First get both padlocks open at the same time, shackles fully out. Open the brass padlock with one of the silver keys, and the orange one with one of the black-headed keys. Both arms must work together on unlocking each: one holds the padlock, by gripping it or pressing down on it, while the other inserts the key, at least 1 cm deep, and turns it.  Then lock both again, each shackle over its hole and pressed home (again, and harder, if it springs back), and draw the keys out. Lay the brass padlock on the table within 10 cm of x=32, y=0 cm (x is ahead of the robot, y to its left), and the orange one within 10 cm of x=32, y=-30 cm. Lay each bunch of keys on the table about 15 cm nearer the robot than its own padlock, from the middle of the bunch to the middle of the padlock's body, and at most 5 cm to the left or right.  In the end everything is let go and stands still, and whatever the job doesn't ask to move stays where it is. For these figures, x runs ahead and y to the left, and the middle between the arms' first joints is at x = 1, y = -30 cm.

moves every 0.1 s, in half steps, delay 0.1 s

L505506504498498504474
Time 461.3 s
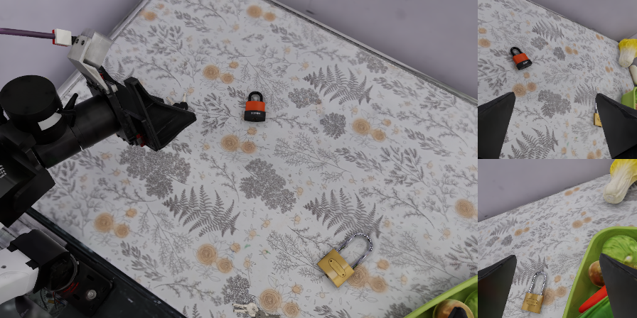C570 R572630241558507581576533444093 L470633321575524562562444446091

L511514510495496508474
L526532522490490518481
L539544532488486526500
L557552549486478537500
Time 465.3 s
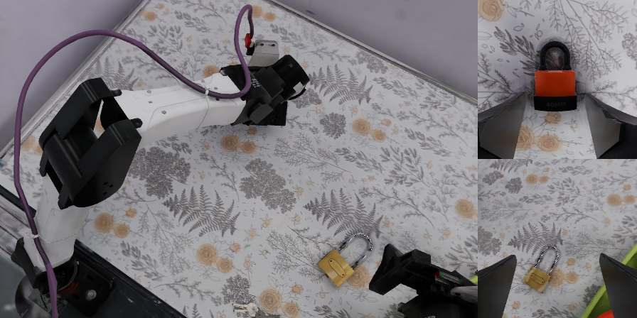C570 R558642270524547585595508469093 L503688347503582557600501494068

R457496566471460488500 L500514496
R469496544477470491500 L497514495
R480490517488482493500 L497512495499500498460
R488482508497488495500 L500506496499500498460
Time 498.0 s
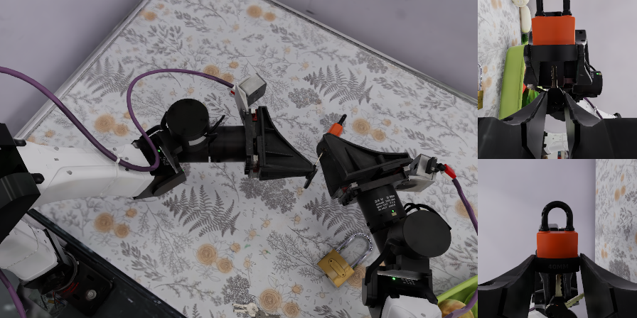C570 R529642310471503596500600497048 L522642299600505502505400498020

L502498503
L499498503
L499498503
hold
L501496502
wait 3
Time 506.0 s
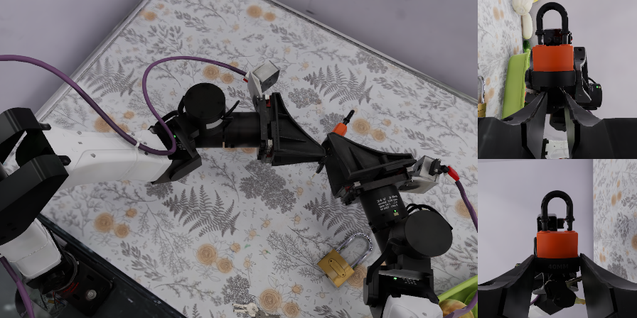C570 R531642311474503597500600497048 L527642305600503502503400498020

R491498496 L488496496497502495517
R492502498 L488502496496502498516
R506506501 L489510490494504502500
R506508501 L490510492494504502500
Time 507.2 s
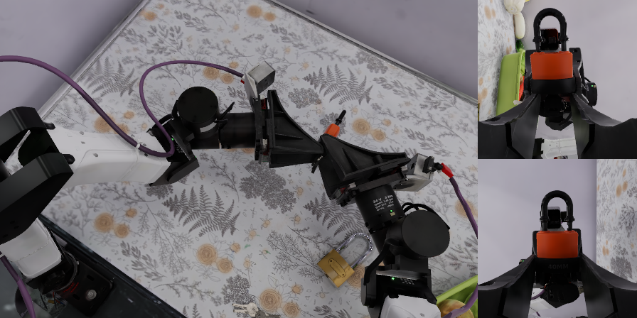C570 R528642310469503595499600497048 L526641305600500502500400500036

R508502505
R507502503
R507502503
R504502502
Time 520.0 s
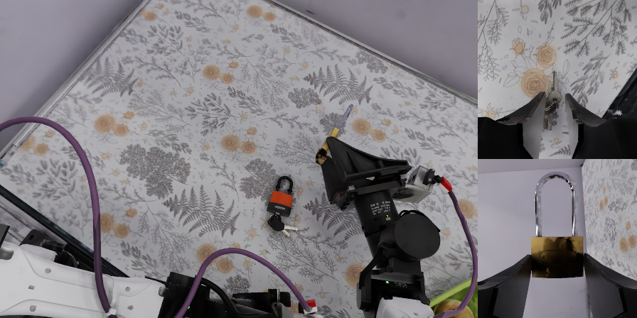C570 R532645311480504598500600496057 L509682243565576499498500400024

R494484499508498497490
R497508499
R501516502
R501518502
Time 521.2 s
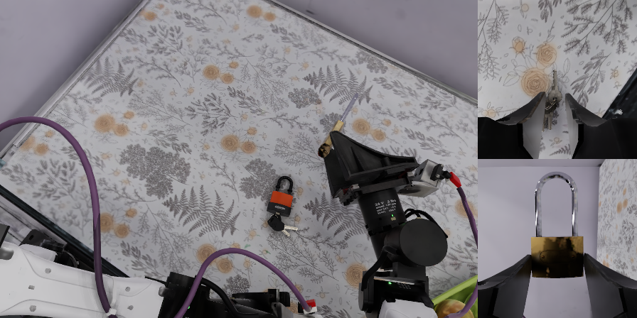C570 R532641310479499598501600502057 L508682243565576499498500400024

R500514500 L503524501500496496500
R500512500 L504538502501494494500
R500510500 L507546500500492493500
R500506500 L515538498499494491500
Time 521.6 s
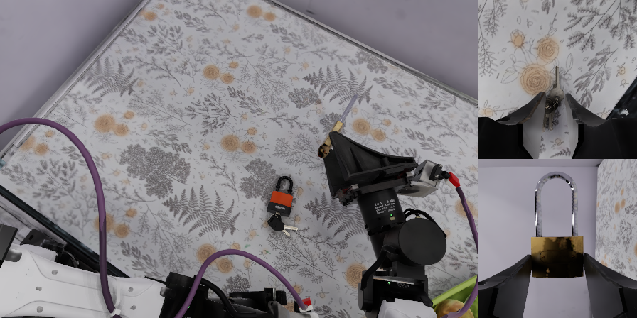C570 R532642311479499598501600501057 L506688244563577501499501400024

R500504500 L518528495498496489500
L517516496498498489500
L508516497498498494500
L500516500
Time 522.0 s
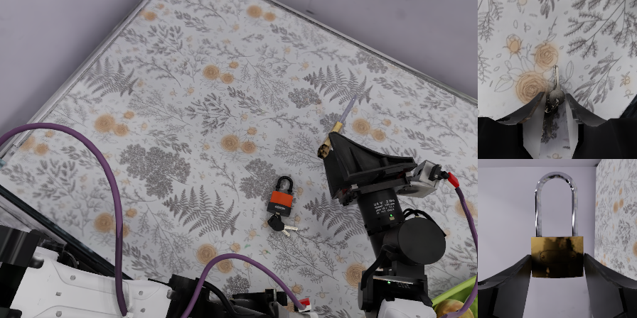C570 R532642311479500598501600500057 L509689243568573500501500400024

L496516500
L494516502
L494516502
L494516502
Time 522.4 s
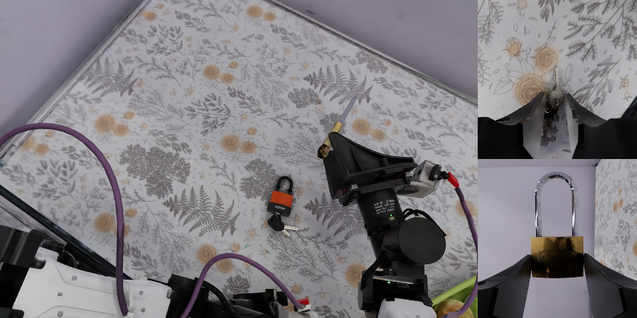C570 R532642311479500598501600500057 L510689243569572500501499400024

L492516503
L489516502502500506500
L488516503503500508500
L485516502503500508500
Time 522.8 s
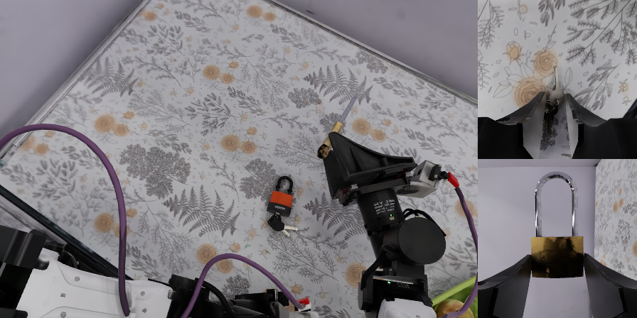C570 R532642311479500598501600500057 L511690243570572501502499400024

L488514503503500508500
L488512503503500508500
L488512503501500509500
L488512503500500507500
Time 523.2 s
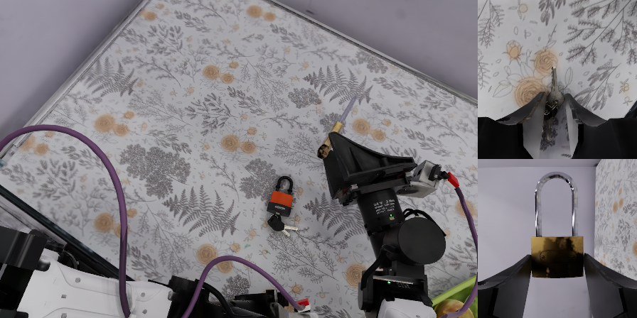C570 R532642311479500598501600500057 L511690243570572501502500400024

L489506502500500507500
L492500503500498507500
L498502504500494507500
L502506503500490507500
L504508502502490506500
L502514503502492506500
L499514503500494504500
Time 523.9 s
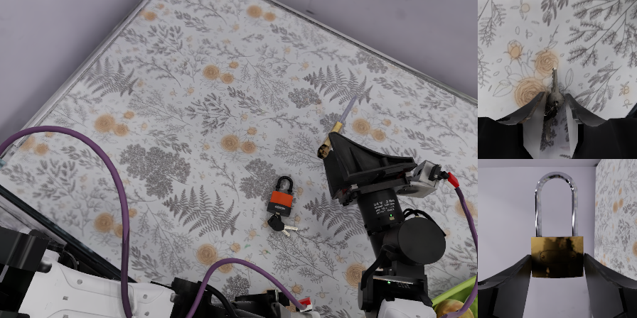C570 R532642311479500598501600500057 L511690243569572504505500400024

L498514504500498504500
L498514504
L498514504
L497514502502500506476
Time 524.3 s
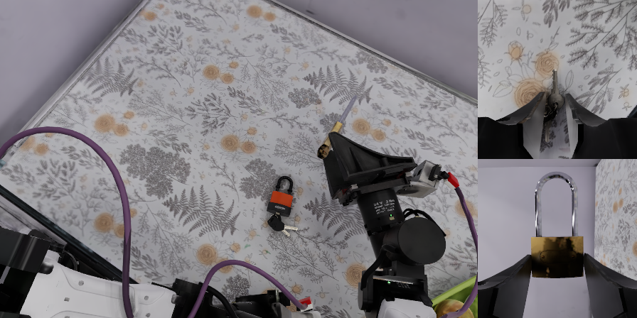C570 R532642311479500598501600500057 L511690243569572504506500400024

L497514502502500506476
L494514502502500506482
L495514503502500506482
L495514503502500506482
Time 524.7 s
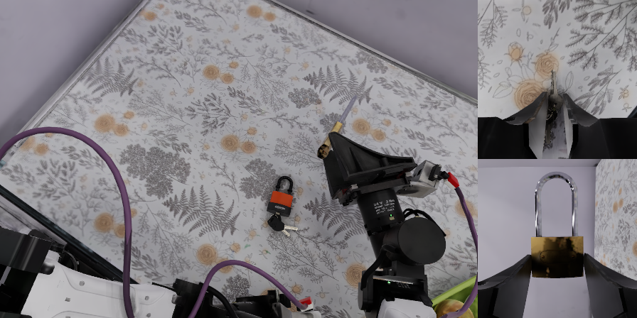C570 R532642311479500598501600500057 L512690243569572504506500400018

L495514503502500506490
L495514503502500506490
L495514503502500506490
L495514503502500506490
L495514503502500506490
L495514503502500506490
L495514503502500506490
L495514503502500506490
L495514503502500506490
L495514503502500506490
L495514503502500506490
L495514503502500506490
L495514503502500506490
L495514503502500506490
L495514503502500506490
L495514503502500506514
L495514503502500506505
L495514503502500506500
L500500500500500500500
hold
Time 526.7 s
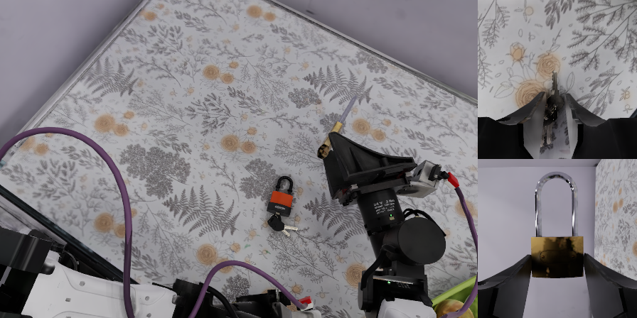C570 R532642311479500598501600500057 L512690243570572505507500400023

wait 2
L503498501
L506494501
L507498503
L508504502
L508506502
L507508500
L507508500
L506508501
L504508502
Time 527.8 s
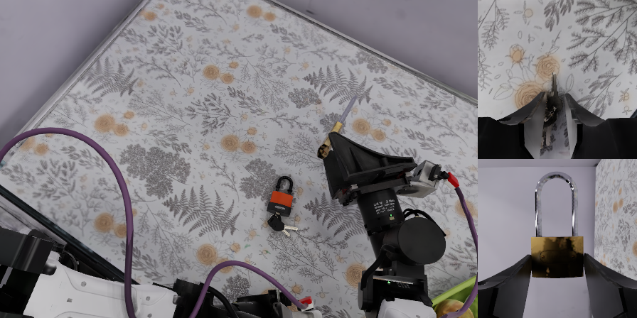C570 R532642311479500598501600500057 L512690243570571505507500400023

L503508501
L503508501501500502477
L503508501501500502477
L501508502499500503483
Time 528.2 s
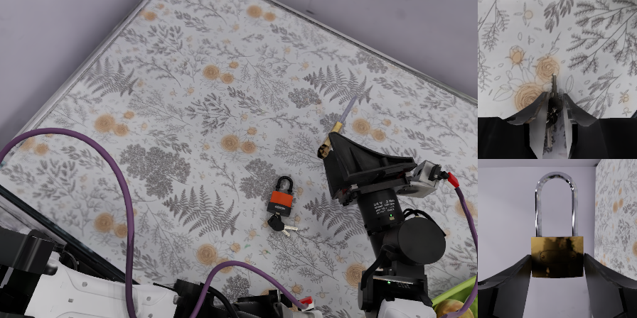C570 R532642311479500598501600500057 L513690243571571505507500400018

L501508502500500504483
L501508502500500504483
L500508500
L497508499
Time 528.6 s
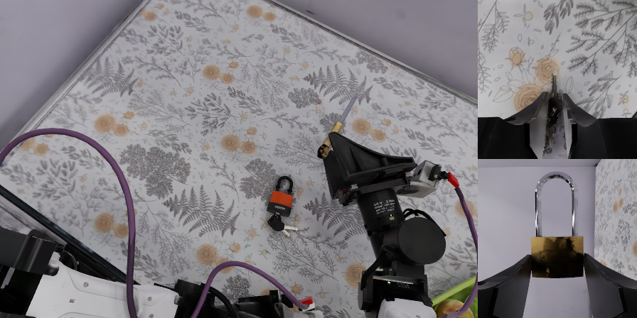C570 R532642311479500598501600500057 L513690243571570505507500400017

L497508499
L497508499
L497508502
L497508502
L498508501
L497508499
L497508499
L497508499
L497508499
L496508500
L497508502
L497508502
L497508502
L497506499500502504514
L497504499500502504511
L497504499500502504510
L495504496
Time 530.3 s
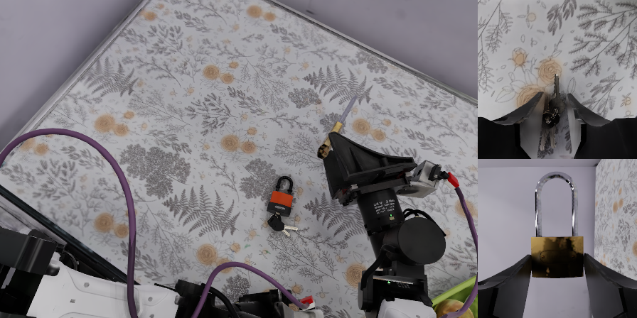C570 R532642311479500598501600500057 L513690244571570507509501400028

L498500497
L501494497
L503498498
L505504497
L505506497
L503508498
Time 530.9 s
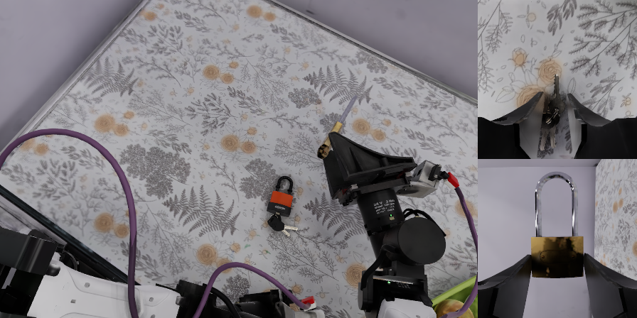C570 R532642311479500598501600500057 L513690244570571507508501400028

L502508499
L502508499
L502508499
L502508499
L502508499499502503472
L500508500499502503472
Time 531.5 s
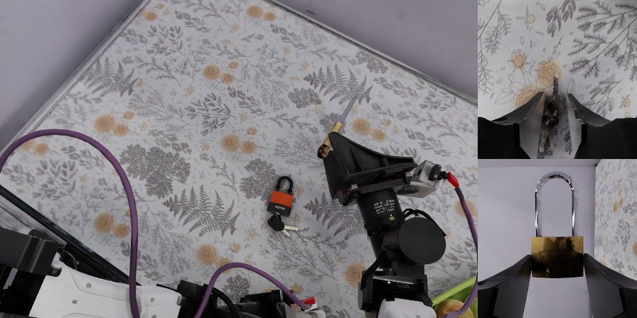C570 R532642311479500598501600500057 L514690243571571505508500400018

L499508503500502504482
L498508504500502504493
L498508504502502503493
L496508505502502503493
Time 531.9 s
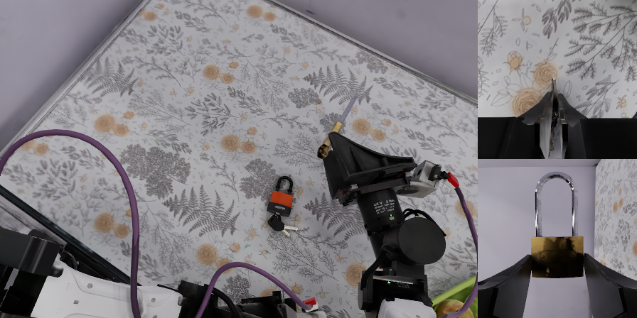C570 R532642311479500598501600500057 L514690243571570505508499400007

L496508505
L496508505
L496508505
L496508505
L496508505
L496508505
L496508505
L496508505
L496508505
L496508505
L496508505
L496508505
L496508505
L496508505
L496508505
L496494505
L496480505
L498444508499500503493
L498408511496498500493
L501382528481490489493
L509360544463482472493
L530348554447472451493
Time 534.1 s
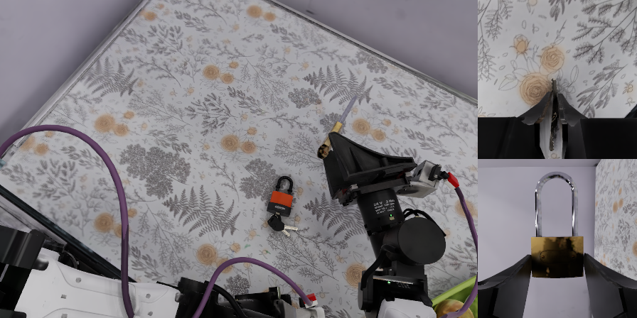C570 R532642311479500598501600500057 L509686247564577505511497401007

L535356558438468440493
L535372554433468436493
L544372550431468433493
L553358549431468425493
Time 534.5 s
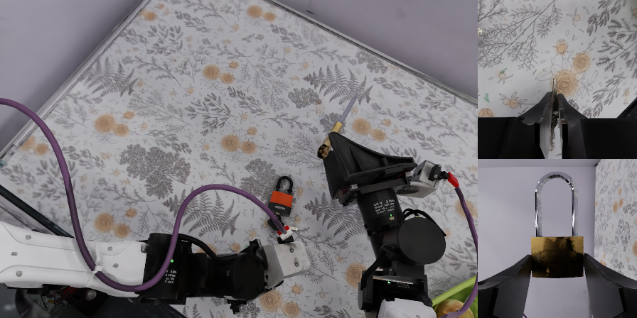C570 R532642311479500598501600500057 L507680259572570501531470410007

L558342550432468420493
L558334553434468416493
L553330556436466415493
L549328559439466416493
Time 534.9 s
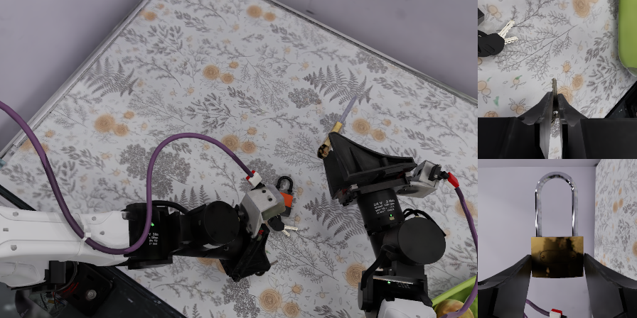C570 R532642311479500598501600500057 L509675268583556500541439433007

L544326562439466416493
L542322566442466413493
L537322569443466415493
L533328574445466419493
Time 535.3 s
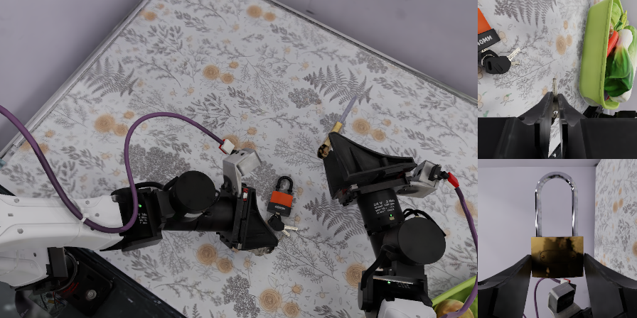C570 R532642311479500598501600500057 L512665280593535508536412469007

L530336576448466422493
L537342581460474430493
L547348584475480438493
L547356574490488447494
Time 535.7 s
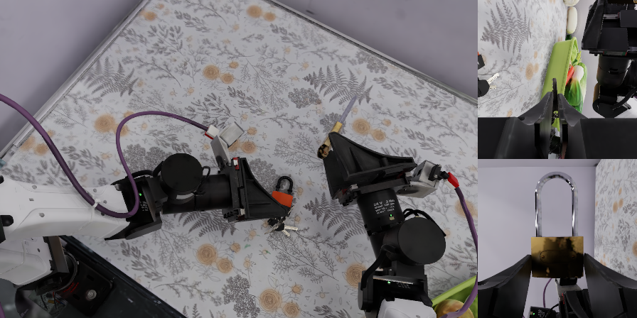C570 R532642311479500598501600500057 L514661289595526516527404496007

L550352563504496450493
L535356537511500455494
L525370520515502460493
L515380509517502463494
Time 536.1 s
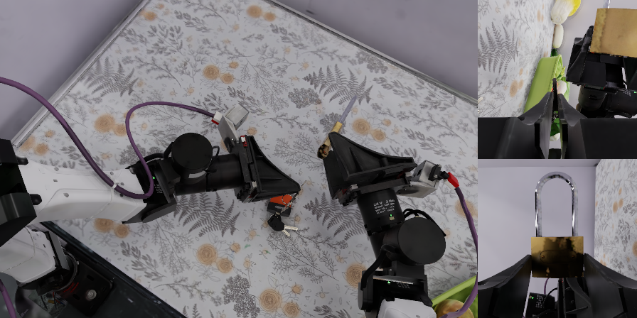C570 R532642311479500598501600500057 L519657296596522519522402502007

L514384507517502463494
L513386509517502463494
L513386509518502465494
L513392509518502465494
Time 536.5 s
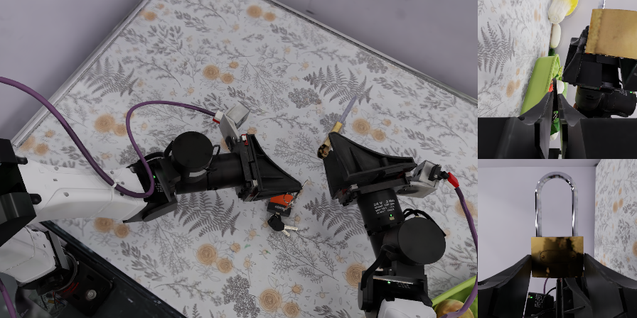C570 R532642311479500598501600500057 L520654297596519518519402502007

L507406507517500470494
L499430503514500477494
L497456499507500486494
L498480501505500492494
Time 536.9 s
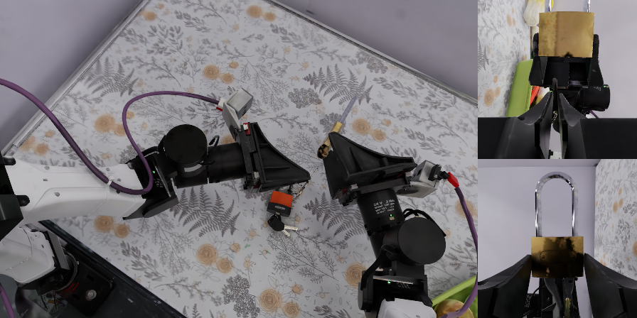C570 R532642311479500598501600500057 L521642297598505519506400495007

hold
L501508502
L500512500
L500514500
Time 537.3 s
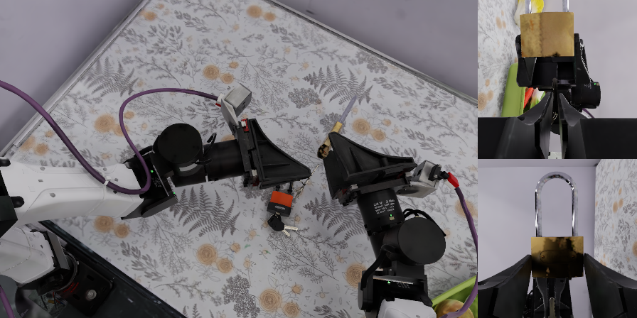C570 R532642311479500598501600500057 L521641298598503519504400494007

L500514500
L500512500
L500512500
L500512500
L500512500
L500512500
L503514505499498503494
L505516511499496503494
L507516515500494500494
L506508517503492498494
L507500522506490494494
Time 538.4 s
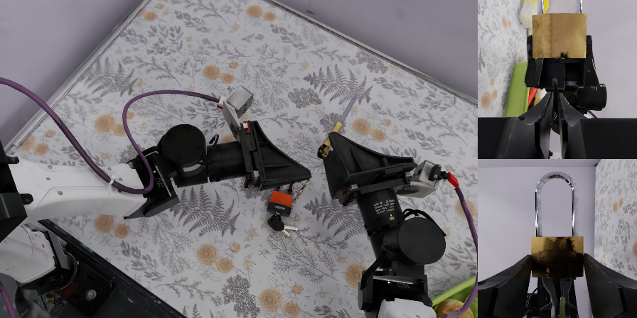C570 R532642311479500598501600500057 L522645298598506519507400496007

L506494525506490494494
L506490520506490494494
L502488515506492494494
L503484512506494494494
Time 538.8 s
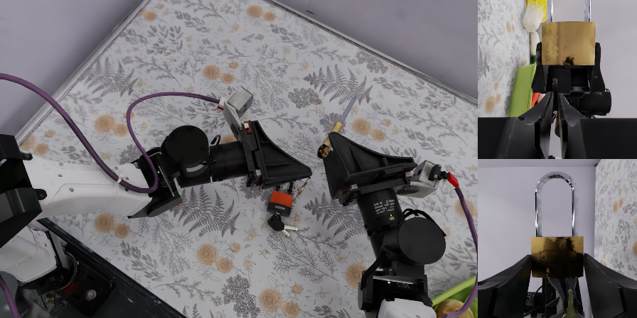C570 R532642311479500598501600500057 L522646300597505522506400495007

L504484509506496494494
L503486508504496495494
L503488508504496495494
L503488508504498495494
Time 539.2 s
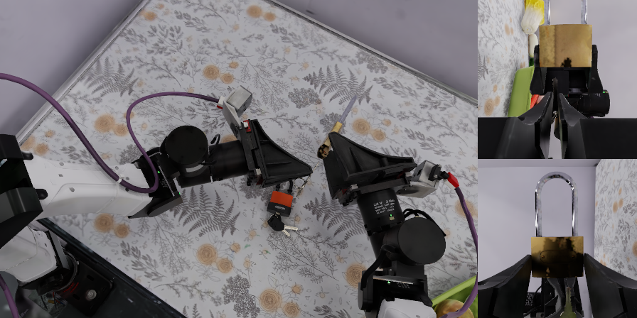C570 R532642311479500598501600500057 L522645300597504523505400495007

L503490505
L502494503
L501494502
hold
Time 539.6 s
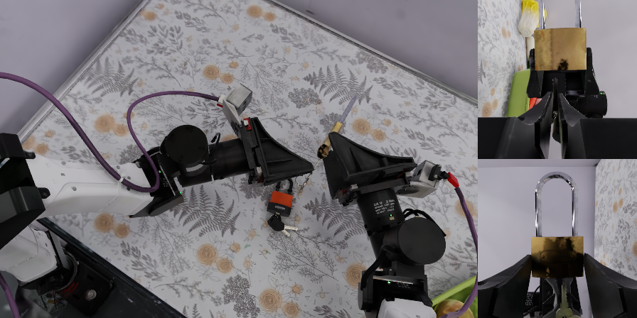C570 R532642311479500598501600500057 L523644301597502523504400494007

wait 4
L500500500
L501500502
L502500503
L503502505
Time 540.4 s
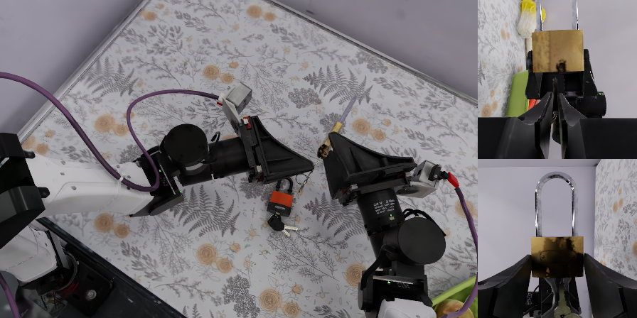C570 R532642311479500598501600500057 L523643302597501524503400493007

L503504505
L503506505
L501510502
L502510499
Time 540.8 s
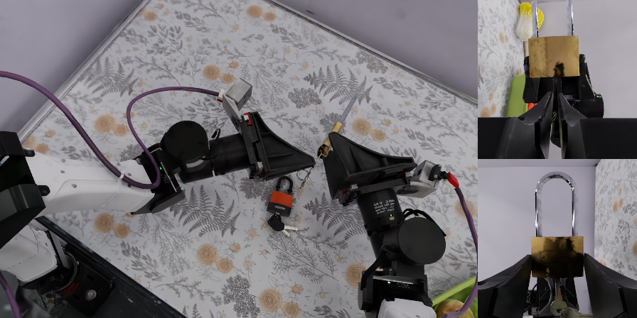C570 R532642311479500598501600500057 L523642303597500525502400492007

L501512497
L501510497
L501510497
L501506497
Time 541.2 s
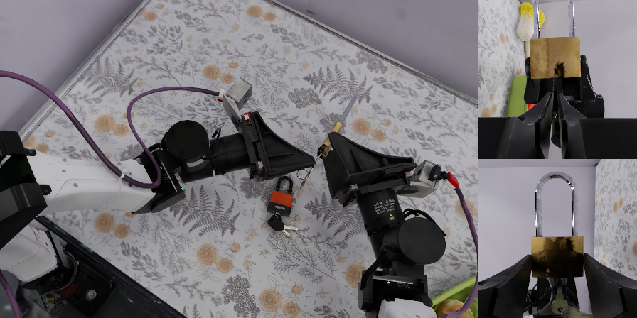C570 R532642311479500598501600500057 L523643303597501524503400493007

L501506497
L499506498
L499504498
L500504500
L500504500
